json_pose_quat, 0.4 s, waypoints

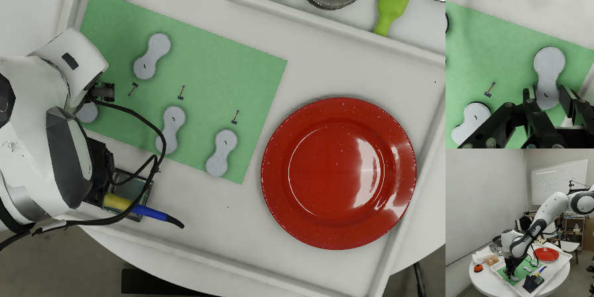R 692 201 26, 0 -1 -100, 3 100 -1, 34. Camera 725 -34 855, -15 2 -99, 2 -100 -3
{"arm": {"position": [0.692, 0.201, 0.026], "rotation": [0.000, 0.013, 1.000, -0.006], "gripper": 0.034}}

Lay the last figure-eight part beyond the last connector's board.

{"arm": {"position": [0.690, 0.202, 0.023], "rotation": [0.001, 0.015, 1.000, -0.001], "gripper": 0.044}}
